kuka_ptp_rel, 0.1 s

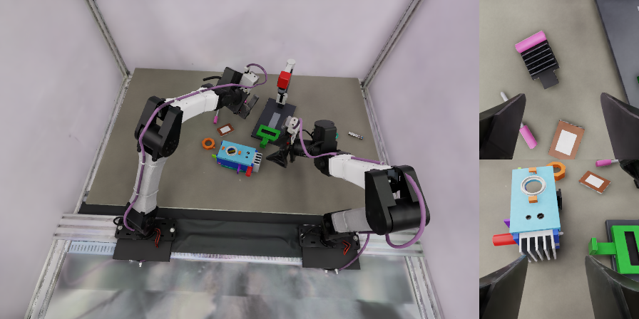R joints 13 77 28 18 -53 -25, 276 -111 113, 32 90 -31, 94 -35 -3, 65. L joints -31 127 100 -16 1 10, 500 14 81, 61 -38 -69, -61 -78 -11, 88. Camera -192 -1 869, 49 1 -87, 4 -100 2

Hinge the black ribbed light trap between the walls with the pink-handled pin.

R: GRIP(65.0)
L: PTP_REL {A1 0.00, A2 0.66, A3 0.17, A4 1.24, A5 -0.97, A6 -1.19}
L: GRIP(88.0)
